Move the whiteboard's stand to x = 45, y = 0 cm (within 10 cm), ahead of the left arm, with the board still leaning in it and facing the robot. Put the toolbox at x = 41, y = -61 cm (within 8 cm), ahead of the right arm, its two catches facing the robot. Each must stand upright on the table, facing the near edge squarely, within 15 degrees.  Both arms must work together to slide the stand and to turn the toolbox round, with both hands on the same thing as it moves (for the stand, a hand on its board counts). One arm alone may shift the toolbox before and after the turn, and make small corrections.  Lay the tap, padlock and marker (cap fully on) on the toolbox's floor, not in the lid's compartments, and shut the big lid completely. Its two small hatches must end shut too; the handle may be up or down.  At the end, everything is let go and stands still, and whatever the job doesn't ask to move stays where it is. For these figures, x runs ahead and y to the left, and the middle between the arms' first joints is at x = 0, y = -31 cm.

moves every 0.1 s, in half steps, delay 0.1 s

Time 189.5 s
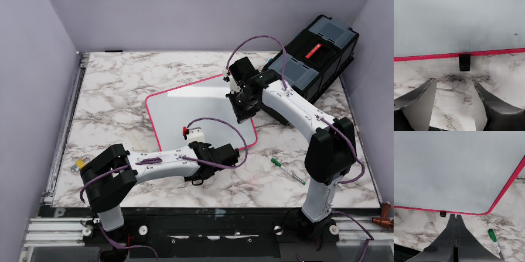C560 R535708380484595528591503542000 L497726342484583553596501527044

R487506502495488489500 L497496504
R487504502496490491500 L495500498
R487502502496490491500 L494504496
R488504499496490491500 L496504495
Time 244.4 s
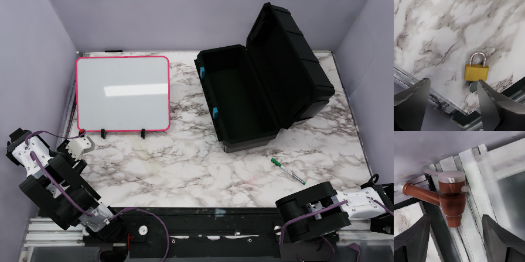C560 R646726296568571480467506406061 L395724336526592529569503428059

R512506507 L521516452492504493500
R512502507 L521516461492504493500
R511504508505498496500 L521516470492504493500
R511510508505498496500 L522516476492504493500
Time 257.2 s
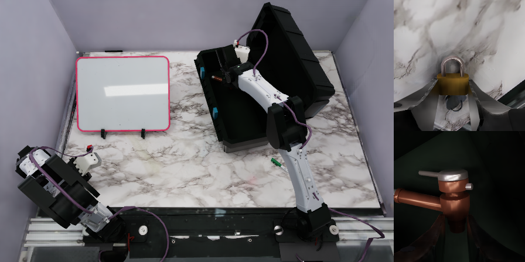C560 R535727437517572568596503474025 L398736330530592524565499424035

R492492497
R494494496
R496494497
R498494496
R498494496
R498494496
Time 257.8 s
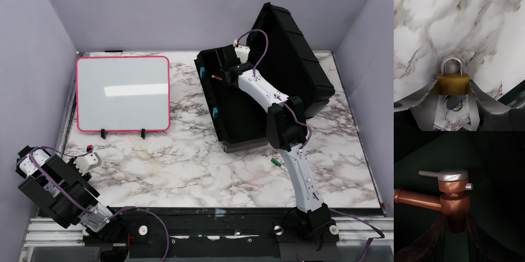C560 R535727437517572568596503474025 L398736330530592524565499424035

R497490499
R497488499
R497488499
R497488499
R498488501
R498490501
R498490501
R498490501
R498490501
R498488501501500502515 L503470501
R498486501501500502515 L507442501
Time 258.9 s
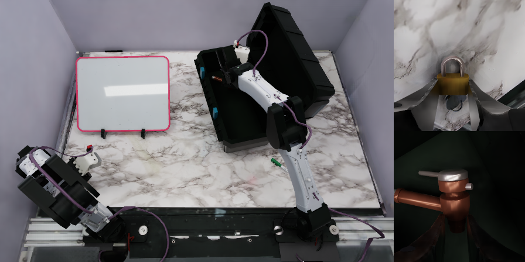C560 R535728436517572567596502473025 L398736330530592524565499424035

R498486501501500502514 L507432501
R497494499500498500509 L517422498
R498510496496498497506 L530424494495498494490
R500524496494498496505 L536434491493498490490
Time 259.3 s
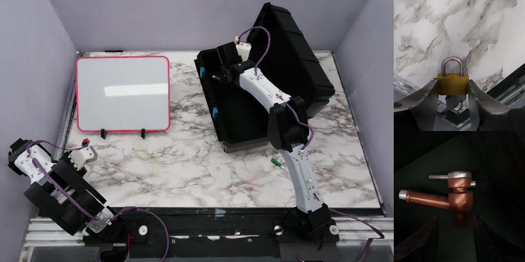C560 R535722437516570570596505473045 L397722332527593526564503423035

R499488485492498497500 L551430499494492492490
R501450475492498497500 L565428506496488491490
R500424469492498497500 L579436515496484491490
R500412464494498496500 L581446520496480491490
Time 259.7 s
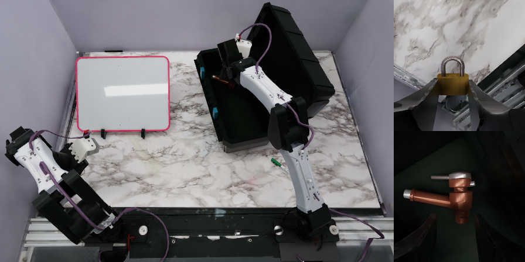C560 R535714437515570570596505473045 L405711335526593526565503424035

R499416462494498496500 L574464519495478489490
R501426448491494495500 L572472520495476489490
R506440435488492495500 L568470525498474492490
R509454427488490493500 L563470529500474496490
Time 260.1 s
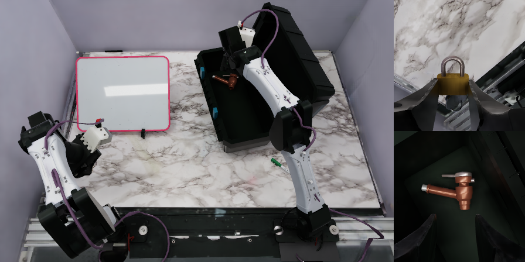C560 R534700433514569571597507475045 L415706337528593526568500427035

R510468415488484493500 L560468531501474497490
R507488405485476492500 L556470533499472498490
R506504399484470490500 L555470535499472498490
R496510433490474494500 L536480532502476499490
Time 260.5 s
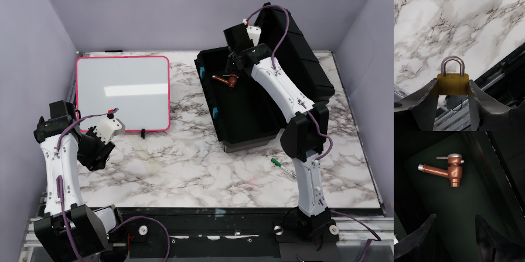C560 R538692419511571569598504480045 L426701340527593525573497432035

R492508439493474495500 L533478535504474500490
R491508436494472496500 L536478538505474502490
R495516418490468494500 L547470546508476503490
R492514435491474495500 L537476544510482502490
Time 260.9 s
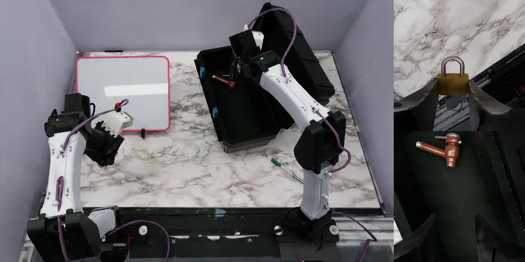C560 R539690409505573569600502490045 L433698342525593526577497437035

R491502437495472498500 L535478545509478500490
R492506435494470496500 L539480548507476501490
R498518414488468495500 L551474555507476501490
R494518434490472494500 L541480551507482501490
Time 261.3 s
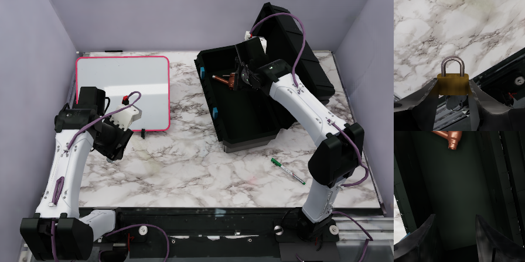C560 R540685397497572569600502502045 L442693346523593528581498442035

R493512432491472495500 L539480552509478500490
R495516427489470492500 L541480551507478501490
R500524409484468490500 L554474556509478500490
R496524428487472491500 L545480551508484498490
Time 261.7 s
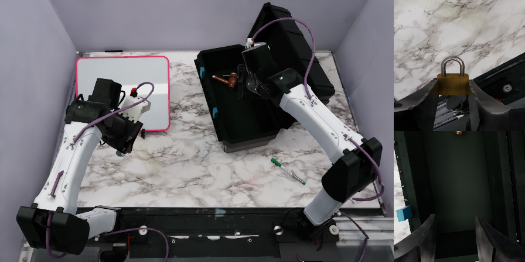C560 R540681388490572569599502512045 L447690349521593530584498446035

R503526425487472491500 L544480550508480498490
R510536420484470490500 L546480549509478500490
R515546404480464487500 L559472556509478500490
R508540425483470488500 L549482545506484499490
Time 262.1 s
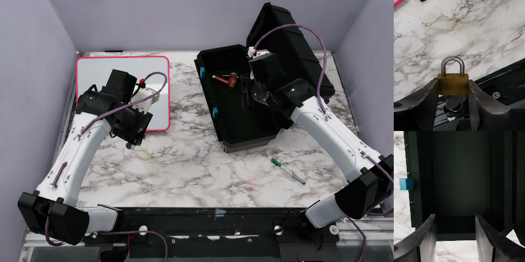C560 R542679376483572567597501524045 L456686354520592533587499451035

R516544428484468490500 L524492535504484500490
R522556427483466488500 L504502522504488500490
R532572415480462486500 L499502521505490502490
R524558435481470489500 L502502521505494502490
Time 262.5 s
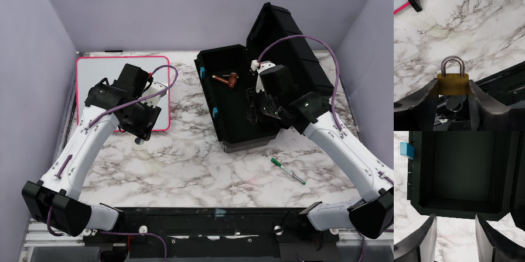C560 R545680366477574563594500535045 L458685355519593533589498454035

R530558443484470490496 L502502521505496502490
R537568444482470491500 L503502521504496500490
R547586432480466487500 L503500519506498499490
R534568447482470491500 L503498516506500499490
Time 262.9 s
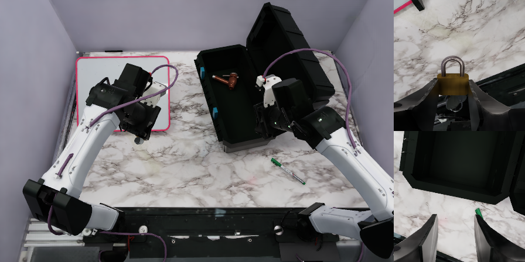C560 R553685357471576558589498546042 L458686356517593533590499456035

R532562447485468492500 L503496512506500499490
R533566444482466491500 L504498507
R544582431479462490500
R532568442480468492500
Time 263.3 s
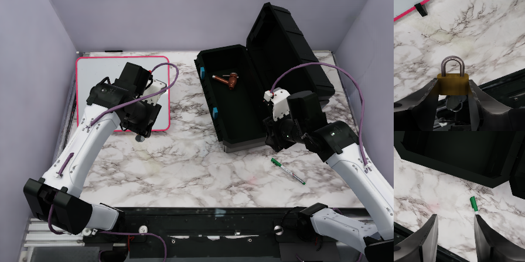C560 R559690350467577555583496555042 L458686358517592536590500457035

R532572447481468494495
R531580449479466494495
R544596445479466493500
R547604455479468494500
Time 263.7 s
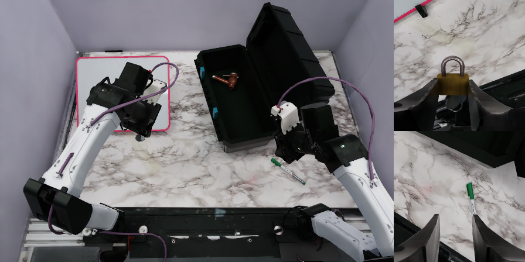C560 R566696345465579550579495562037 L458686358517592536590500457035

R540606467481470498500
R531604481482472500500
R516584488486476503500
R506570499489478505500
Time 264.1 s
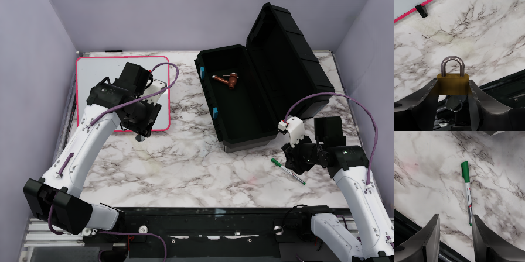C560 R574707341465583544574496567037 L458686358517592536590500457035

R503564505492482506500
R505564506490486507500
R504562503490488507500
R501554502490490507500
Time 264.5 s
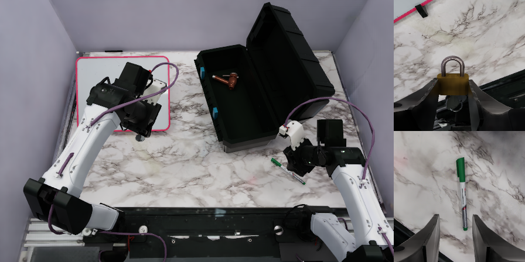C560 R577713343464583543572495569037 L458686358517592536590500457035

R497550499491490509500
R496548495489492510500
R495546494488492508500
R494546492487492509500
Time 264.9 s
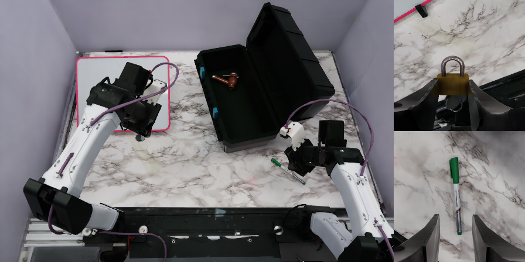C560 R578716345464582544571494570037 L458686358517592536590500457035

R494546492487492509500
R493544490487494509500
R491538487487494509500
R488534486487494511500
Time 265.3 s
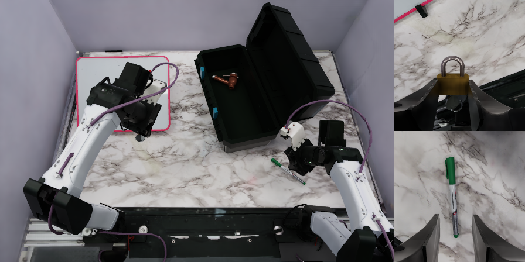C560 R579718346464582544571493570037 L458686358517592536590500457035

R488532484487494511500
R487532482486494512500
R486532480485494510500
R488528484487494509500
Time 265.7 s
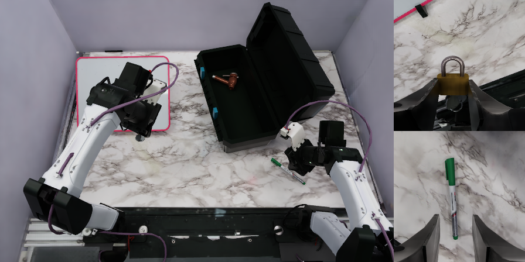C560 R579720345462583542570496571037 L458686358517592536590500457035

R490516489492496506500
R495506494
hold
hold
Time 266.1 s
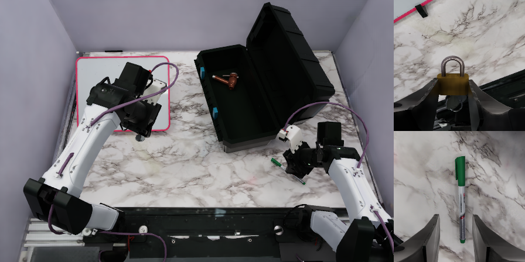C560 R577722344459583538569501572037 L458686358517592536590500457035

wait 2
R503506501
R504510503
R504516505
R504518509499498498500
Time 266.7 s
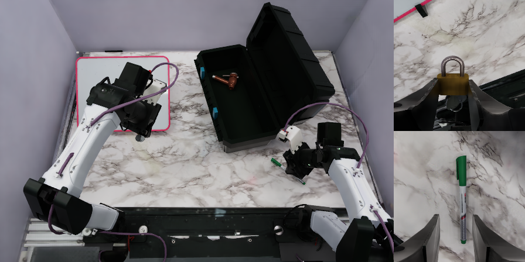C560 R577723343459583538569501572037 L458686358517592536590500457035

R503518512
R504516513
R503516512
R503516512
